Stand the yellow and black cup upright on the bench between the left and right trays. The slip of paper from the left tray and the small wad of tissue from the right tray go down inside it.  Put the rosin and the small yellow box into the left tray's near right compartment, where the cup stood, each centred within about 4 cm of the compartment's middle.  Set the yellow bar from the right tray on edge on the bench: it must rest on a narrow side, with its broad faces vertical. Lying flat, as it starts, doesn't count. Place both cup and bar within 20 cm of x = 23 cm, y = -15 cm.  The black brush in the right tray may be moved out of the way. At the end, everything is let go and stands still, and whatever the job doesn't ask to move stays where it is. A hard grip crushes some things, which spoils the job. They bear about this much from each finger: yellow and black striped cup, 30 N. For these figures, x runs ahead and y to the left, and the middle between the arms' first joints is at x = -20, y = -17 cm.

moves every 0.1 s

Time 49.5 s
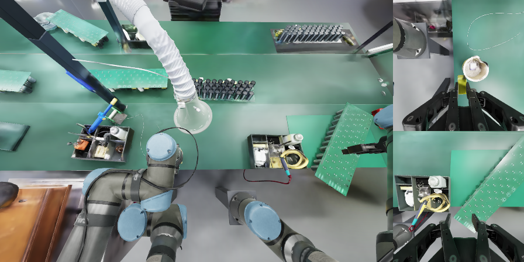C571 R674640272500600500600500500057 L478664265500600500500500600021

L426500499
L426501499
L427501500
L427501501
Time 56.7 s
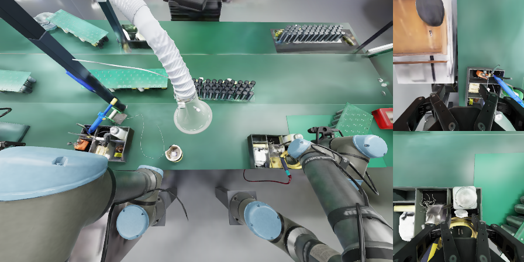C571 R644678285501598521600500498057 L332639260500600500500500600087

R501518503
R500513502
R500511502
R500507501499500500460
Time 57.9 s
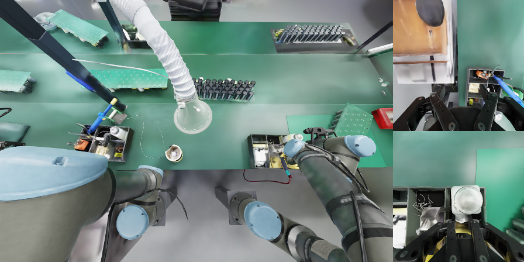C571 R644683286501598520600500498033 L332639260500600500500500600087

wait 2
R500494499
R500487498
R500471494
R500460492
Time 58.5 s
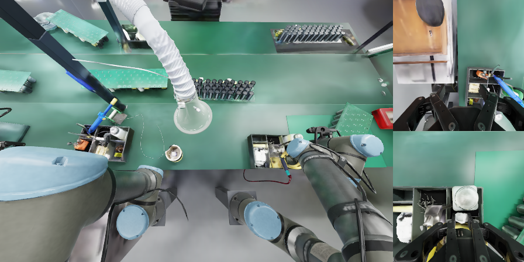C571 R644677285500598520600500498033 L332639260500600500500500600087

R499456491
R499461492
R494469492500498500490
R490474492500496500490
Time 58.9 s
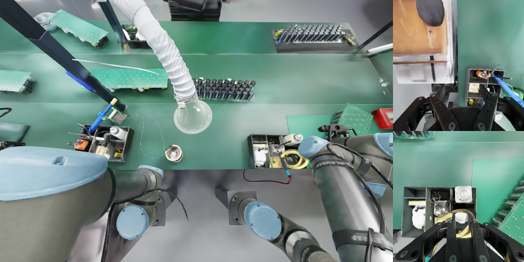C571 R642664282500598520600500499033 L332639260500600500500500600087

R481484492498489499490
R477491492497485498490
R463498488496476497490
R454500484495472497490
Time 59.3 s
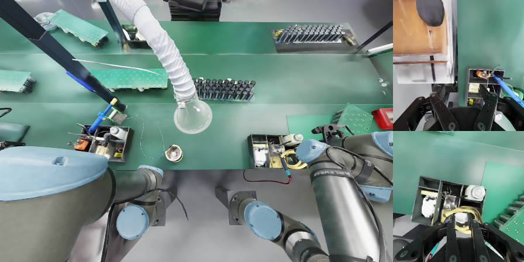C571 R632660278498599516598498522033 L332639260500600500500500600087

R439500480494463496490
R433500478493459496490
R428500477493456496490
R429501477492457496490
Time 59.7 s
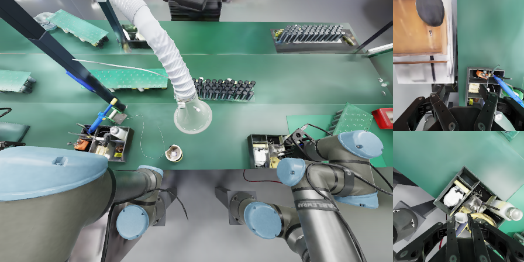C571 R607660270497600506574498568033 L332639260500600500500500600087

R428502481494461496490
R427503485495464497490
R426504492498471498490
R426504495499475499490
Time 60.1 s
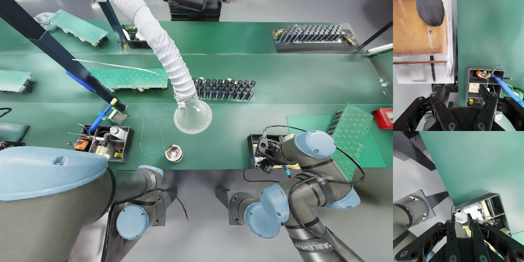C571 R580661266500600500538500593033 L332639260500600500500500600087

R426505498500478500490
R426505498500478500490
R425506498500478500490
R425505498500478500490
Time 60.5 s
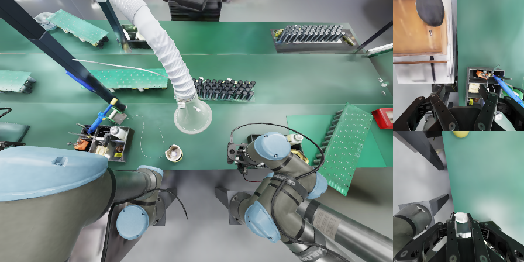C571 R552663265500600500510500599032 L332639260500600500500500600087

R425504499500485500490
R425502499500492500490
R425501499
R425500499
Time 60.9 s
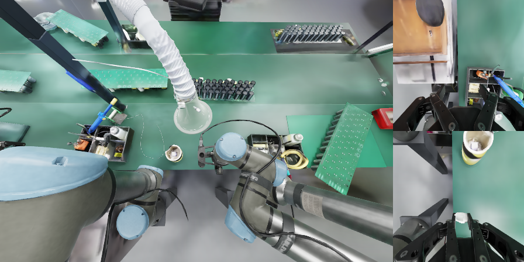C571 R524663265500600500499500600032 L332639260500600500500500600087

R425500499
R425500499
R428501503
R431502507
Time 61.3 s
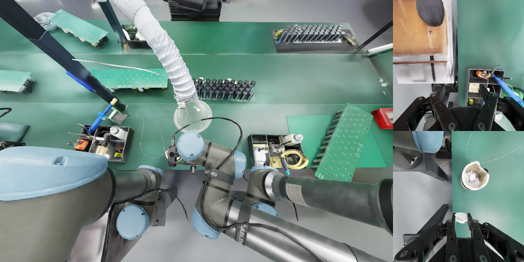C571 R497664266500600500499500600032 L332639260500600500500500600087

R437504517
R441505524
R452506525
R461505522
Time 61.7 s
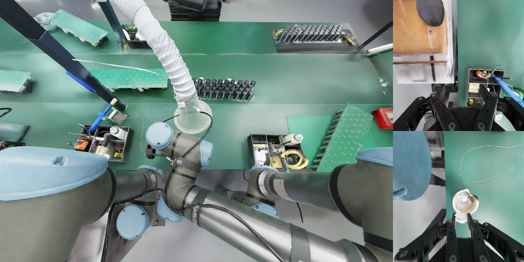C571 R477665274500600500499500600032 L332639260500600500500500600087

R475503515
R483502510
R494501504
R497501502
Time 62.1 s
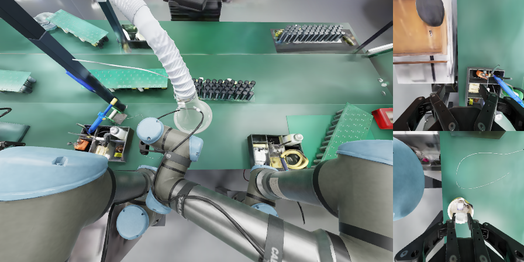C571 R471666277500600500499500600032 L332639260500600500500500600087

hold
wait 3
R502505500
R505510499
R506521499
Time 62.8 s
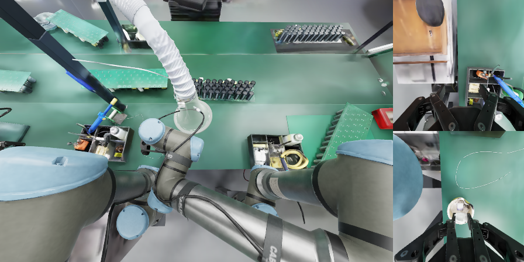C571 R472668277500600500499500600032 L332639260500600500500500600087

R505528499
R503532500
R503531500
R502524500
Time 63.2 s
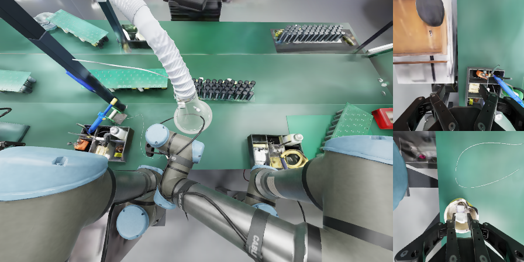C571 R473679277500600500499500600032 L332639260500600500500500600087

R501517500
R501507500500500500514
R501503500500500500514
R501501499500500500514
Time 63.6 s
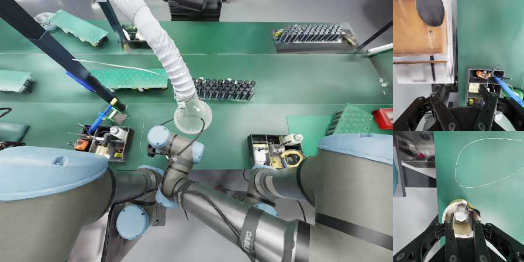C571 R473682278500600500499500600043 L332639260500600500500500600087

R501500499500500500505
hold
hold
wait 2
R500494500
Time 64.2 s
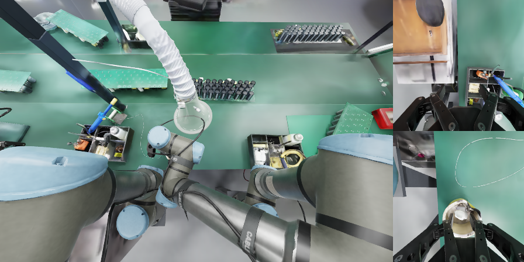C571 R473682277500600500499500600046 L332639260500600500500500600087

R500488500
R499475501
R499467501
R502465499
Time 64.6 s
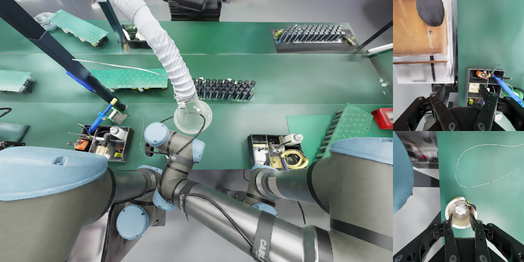C571 R473673277500600500499500600046 L332639260500600500500500600087

R506470496
R514479491
R519485488
R530492481
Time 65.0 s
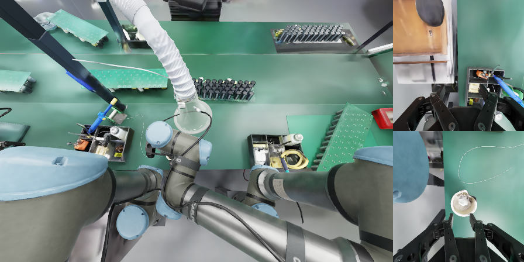C571 R479666274500600500499500600046 L332639260500600500500500600087

R538494477
R550495477500500500482
R557495480500500500482
R564497489500500500484
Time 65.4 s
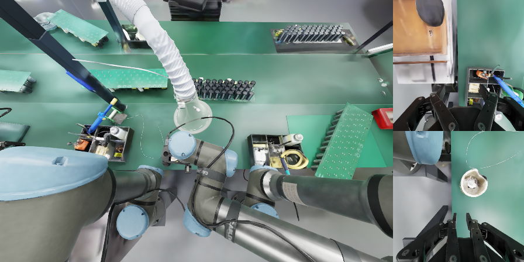C571 R497664266500600500499500600028 L332639260500600500500500600087

R567499496
R570500501
R572500501
R573500502
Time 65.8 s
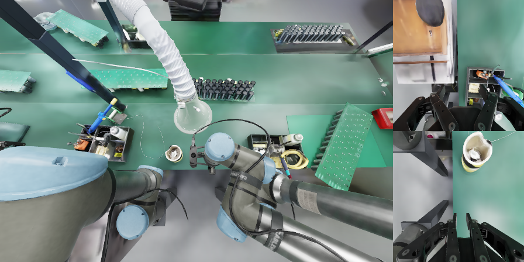C571 R524664265500600500499500600028 L332639260500600500500500600087

R573501504
R572503509503500500500
R572504514507501500500
R571506520511501500500
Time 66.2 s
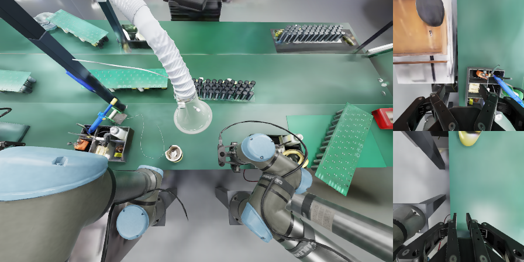C571 R550665269500600506500494600028 L332639260500600500500500600087

R570507524512501500500
R569509527513501500500
R569508527512501499500
R565508525512501499500
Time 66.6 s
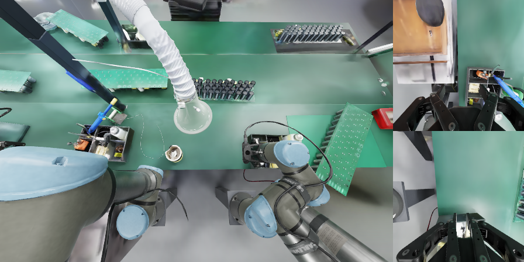C571 R576668278500598522501478598028 L332639260500600500500500600087

R561507523511501500500
R549507518509501500500
R541506515507501500500
R526504510504501500500
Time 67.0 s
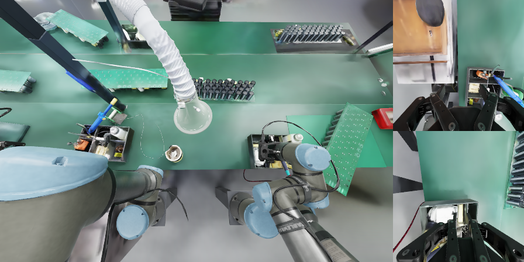C571 R593670285501595533502467595028 L332639260500600500500500600087

R518503506503501500500
R507501502
R503500501
hold
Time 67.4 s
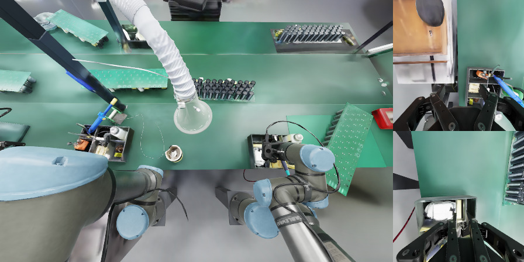C571 R597670286501594534503466594028 L332639260500600500500500600087

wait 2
R496506502502500500500
R493511503503500500500
R488521505506500500500
R486527506507500500500
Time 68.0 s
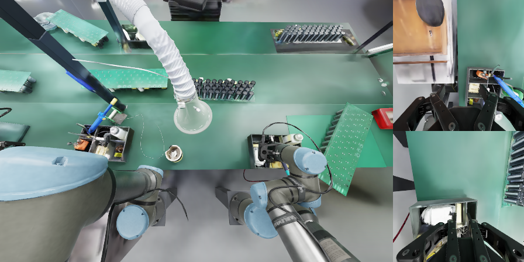C571 R594675287501592539503461592028 L332639260500600500500500600087

R489529507505500500500
R495526508
R500521506
R501517504
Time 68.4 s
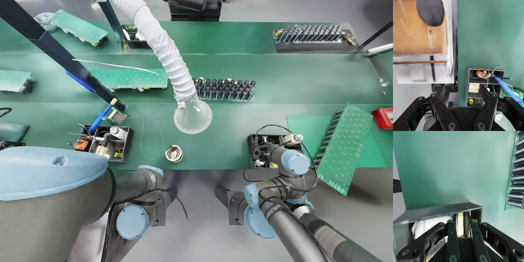C571 R592684290501591542503458591028 L332639260500600500500500600087

R500512501
R500510500
R500506500
R500503500
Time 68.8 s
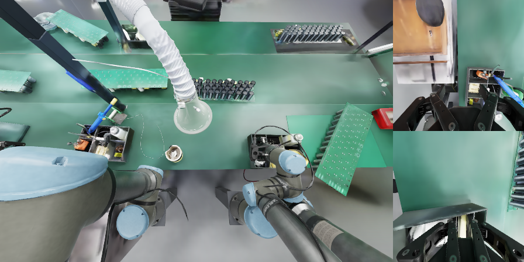C571 R592687290501591542503458591028 L332639260500600500500500600087

R500500500501500500485
R500499500501500500485
R501499500500500500487
R500500500500500500491
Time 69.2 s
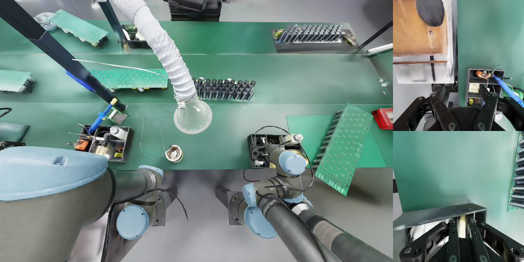C571 R592687290501591542503458591022 L332639260500600500500500600087

R500500500500500500491
R500500500501500499491
hold
hold
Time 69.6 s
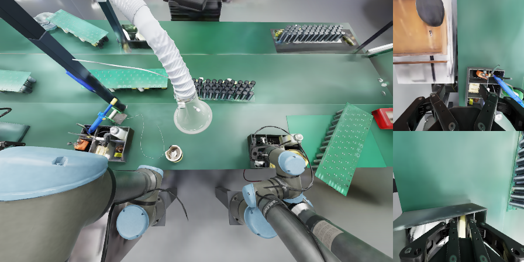C571 R592687290502591542502457590022 L332639260500600500500500600087

hold
hold
R500494500
R500487500
R500475500
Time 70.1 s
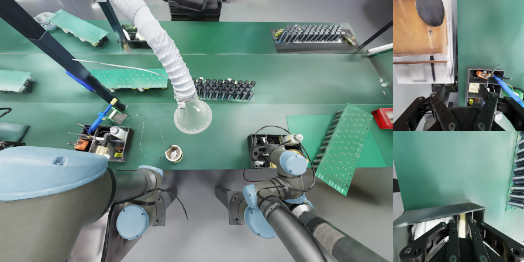C571 R592685290502591542503458591022 L332639260500600500500500600087

R500468499
R497469499
R495475500500499500490
R494486501500494500490
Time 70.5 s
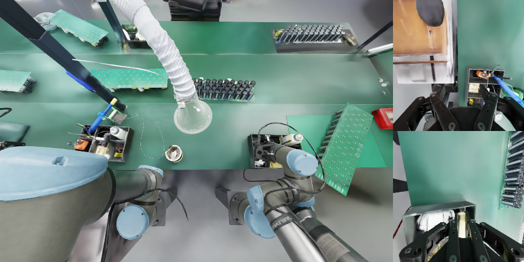C571 R591675289501591542501458591022 L332639260500600500500500600087

R495492501500489500490
R495497500499485500490
R494497501499485499490
R494498501500485499490
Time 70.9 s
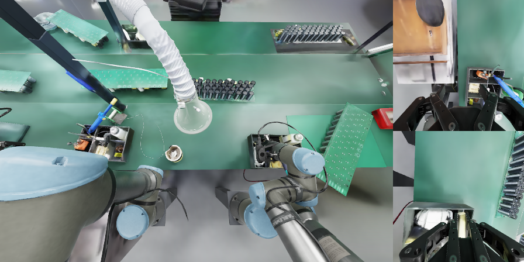C571 R589673289494591541485459590022 L332639260500600500500500600087

R493499501500486499490
R492499501500485499490
R491499501499484499490
R488500501499476499490
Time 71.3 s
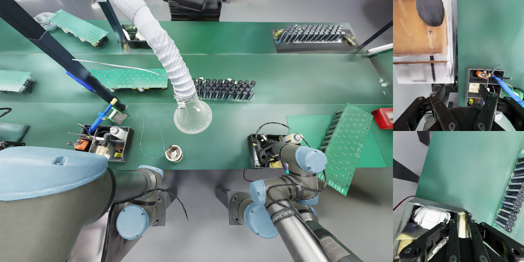C571 R586673290487591539466460585022 L332639260500600500500500600087

R485500502499469498490
R479501501499456497490
R475502501499449497490
R473502501498445497490
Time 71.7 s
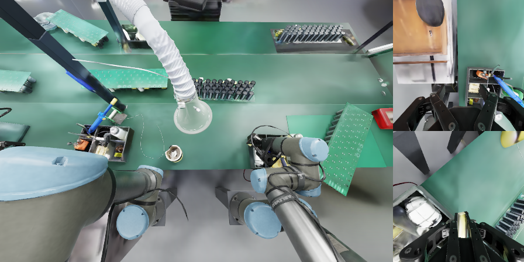C571 R578674290472593525425463554022 L332639260500600500500500600087

R474502501498447497490
R477501501498453497490
R480501501499459498490
R485500501499468499490
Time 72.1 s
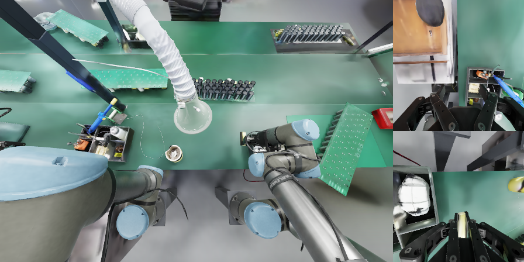C571 R571674290467594505406466504022 L332639260500600500500500600087

R488500501499474499490
R490501501499479499490
R490501500500479499490
R492502500500480499490
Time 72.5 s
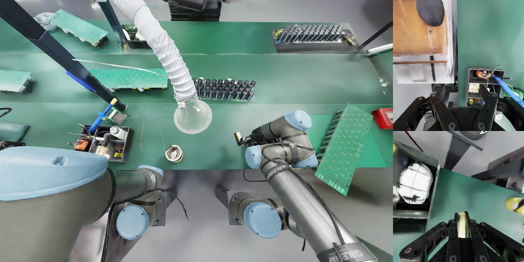C571 R567675290468594494408467477022 L332639260500600500500500600087

R492502500500479498490
R493503501499480498490
R493503501499479498490
R493506501499482499490
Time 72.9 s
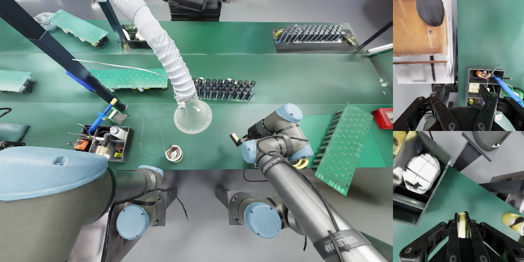C571 R565676290473595485417469454022 L332639260500600500500500600087

R492508500500483499490
R492518500500491500490
R493526501500496500490
R496534500
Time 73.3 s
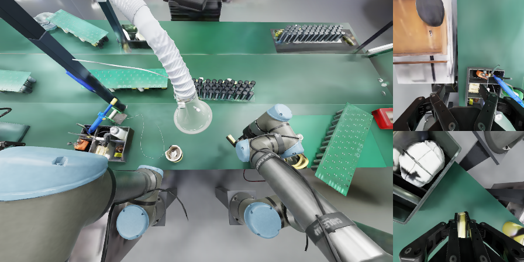C571 R562683291475595483422469445022 L332639260500600500500500600087

R498535500
R499528499
R499520499
R499513499
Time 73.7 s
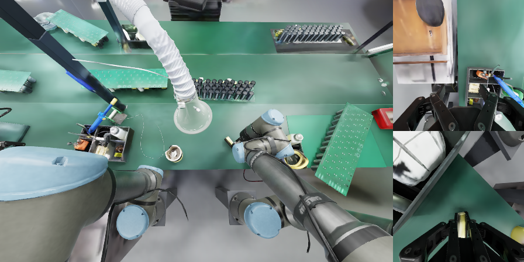C571 R562692291475595483422469445022 L332639260500600500500500600087

R499512499
R499507499
R500503499
R500500500
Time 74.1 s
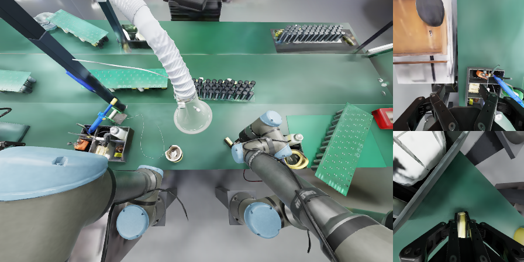C571 R562695291475595482422469445022 L332639260500600500500500600087

hold
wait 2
R499499500500500500514
R499499500500500500513
R499499500500500500513
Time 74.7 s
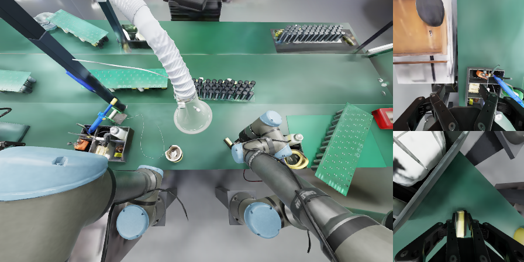C571 R562695290475595482422469445033 L332639260500600500500500600087

hold
R500493500
R500487500
R500479500
